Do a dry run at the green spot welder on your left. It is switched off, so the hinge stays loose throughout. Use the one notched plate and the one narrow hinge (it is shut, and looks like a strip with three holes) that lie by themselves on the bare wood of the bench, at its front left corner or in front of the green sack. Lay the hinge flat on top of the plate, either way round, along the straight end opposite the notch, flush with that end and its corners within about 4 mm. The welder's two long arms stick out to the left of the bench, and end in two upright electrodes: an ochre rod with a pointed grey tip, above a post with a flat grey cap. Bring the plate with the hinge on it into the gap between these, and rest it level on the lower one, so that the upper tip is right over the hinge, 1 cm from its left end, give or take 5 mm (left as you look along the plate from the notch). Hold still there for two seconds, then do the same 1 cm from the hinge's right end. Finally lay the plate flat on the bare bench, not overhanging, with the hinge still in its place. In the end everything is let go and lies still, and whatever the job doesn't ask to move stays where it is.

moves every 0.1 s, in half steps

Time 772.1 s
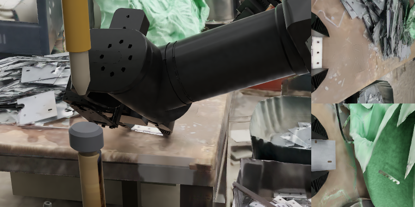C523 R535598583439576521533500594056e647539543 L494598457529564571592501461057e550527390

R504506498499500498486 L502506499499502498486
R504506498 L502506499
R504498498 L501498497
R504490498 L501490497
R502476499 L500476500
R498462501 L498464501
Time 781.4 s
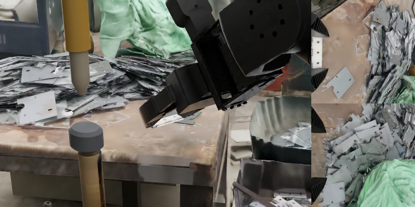C523 R525579509439576521532500595076e632537540 L499588445457564563583500556057e583554351

R536482567 L532498530503478501490
R522490536 L519500517500486500490
R524490535 L519498519502488499490
R531488545 L519500517500478500490
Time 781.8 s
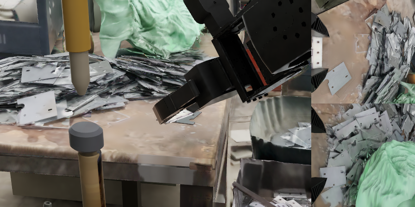C523 R531576518439576521532500595076e639532546 L503588449449564557575501566057e590560359

R534482563 L529500528502478499490
R529486545 L533500532502474499490
R525490537 L536500533502466499490
R515496519 L545502541504466498490
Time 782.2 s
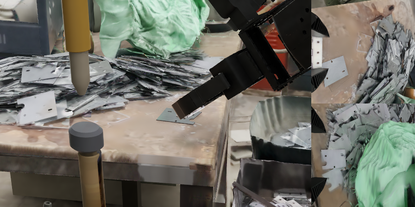C523 R535573528439576521533500594076e646527551 L509588454437564544558501581057e601566374

R508500507 L541502537502470499490e553510560
R504504495 L531502528502482499490e526504527
R504504498 L522504520500486500490
R504504498 L521506518499484498490
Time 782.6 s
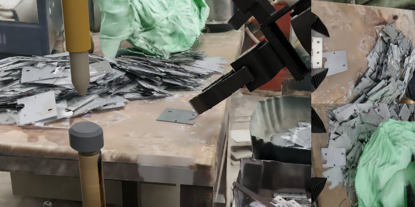C523 R536573528439576521533500595076e647526551 L514588459431564534544501590057e609567383

R504504498 L524506523501486497490
L516504516502490499490
L512504514502492499490
L508504510
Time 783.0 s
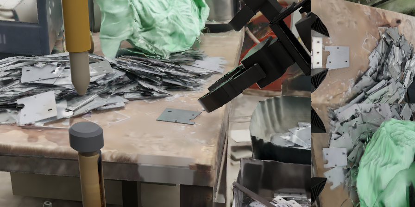C523 R536574528439577521533500594076e647526552 L517588461429564529537500593057e610567385

L508502511500494500490
L510500510500492500490e488500495
L513502516500492500490e489500497
L503500505
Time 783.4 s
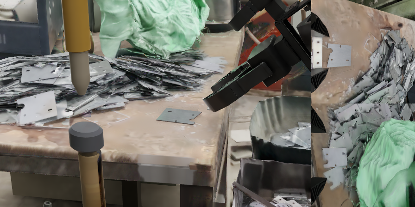C523 R536573528439576521533500594076e647526552 L519589462427564525532500595057e610567384

L502500508
hold
hold
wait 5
L485504506
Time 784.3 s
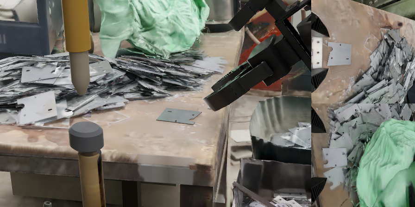C523 R536573528439576521533500594076e647526552 L519589463427564524532500595057e608567385

L468508513
L448512522500502500490e438490500
L436516524e424486498
L433516519
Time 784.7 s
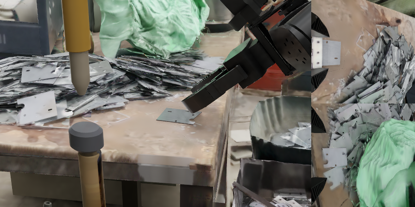C523 R536573528439576521533500594076e647526552 L508592468427564525532500595057e598565386

L464508513
L472506511e457488492
L469508515500502500490e450484488
L463508507
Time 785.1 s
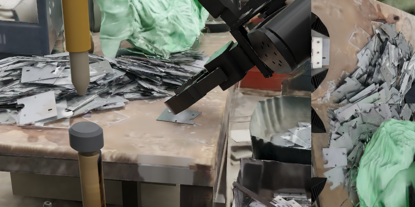C523 R536573528439576521533500594076e647526552 L502593470427564525533500594057e590563386

L474506510
L480508509
L486504508e465486485
L493506504502502499490e462486477
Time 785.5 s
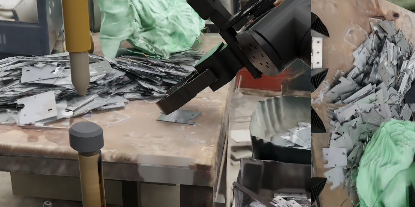C523 R536573528439576521533500594076e647526552 L499594472428564526533499594057e585561386

L489510497
L496516500
L498514501
L497512499e479490486
